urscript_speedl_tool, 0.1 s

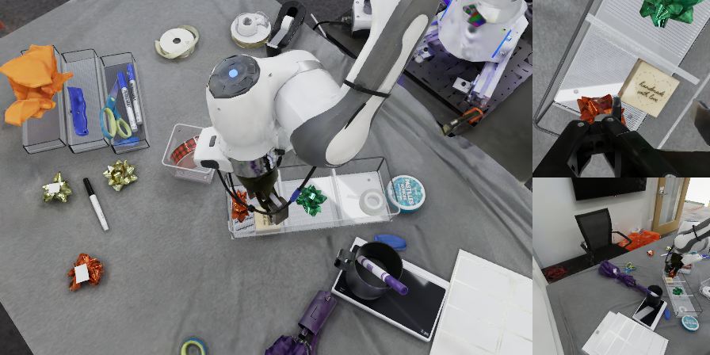R -2 790 336, 11 99 -9, 57 -14 -81, 67. Camera 863, 0 89 45, 100 0 0

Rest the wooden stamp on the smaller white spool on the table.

speedl(in_tool([-0.011, 0.014, 0.006, 0.15, -0.11, -0.70]), a=5)
rq_move(62)
